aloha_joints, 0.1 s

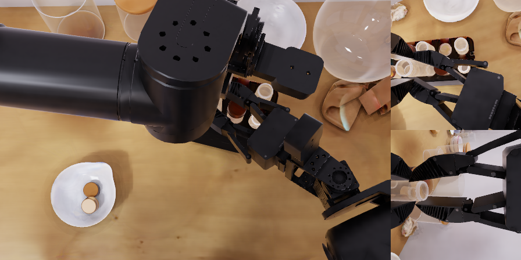R joints 17 -20 18 -107 -6 -2 28, 388 -32 151, 64 75 -17, 76 -65 1, 28. L joints -79 15 -96 -110 -5 76 -73, 387 -31 188, 5 -2 -100, -94 34 -5, 29. Camera 149 -4 858, 25 0 -97, 0 -100 0
[-1.377, 0.259, -1.678, -1.923, -0.088, 1.329, -1.283, 0.31, 0.301, -0.358, 0.315, -1.866, -0.113, -0.031, 0.482, 0.29]

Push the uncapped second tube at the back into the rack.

[-1.376, 0.258, -1.677, -1.918, -0.090, 1.325, -1.281, 0.00, 0.301, -0.358, 0.315, -1.866, -0.112, -0.031, 0.483, 0.00]
